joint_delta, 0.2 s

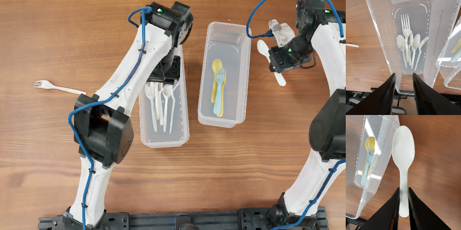R joints -6 121 103 -68 -7 -24, 421 -277 114, 7 12 -99, 30 -95 -10, 15. L joints -30 130 127 -92 -5 -24, 368 66 144, -8 12 -99, -8 -99 -11, 34. Camera 39 55 899, 30 -4 -95, -4 -100 3

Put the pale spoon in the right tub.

R517469590444507540485 L579436435528510436501
